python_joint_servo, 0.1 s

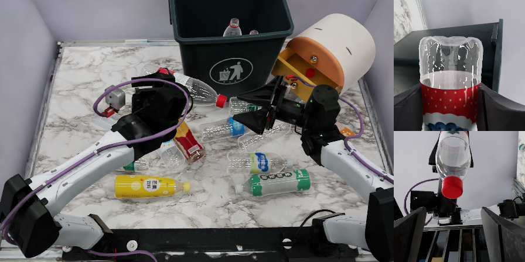R joints 13 72 38 34 -53 99, 280 -79 289, 40 92 0, -17 7 -98, 71. L joints -46 77 65 -19 -58 -106, 356 122 294, 92 28 -27, 31 -13 94, 53. Camera -168 36 974, 48 0 -87, -1 -100 0
right.servo_j([0.228, 1.263, 0.662, 0.592, -0.928, 1.732])
right.gripper.move(0.071)
left.servo_j([-0.807, 1.336, 1.126, -0.336, -1.018, -1.846])
left.gripper.move(0.053)

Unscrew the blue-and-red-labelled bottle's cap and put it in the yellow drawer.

right.servo_j([0.239, 1.276, 0.673, 0.596, -0.918, 1.734])
left.servo_j([-0.805, 1.337, 1.124, -0.342, -1.013, -1.841])
left.gripper.move(0.038)
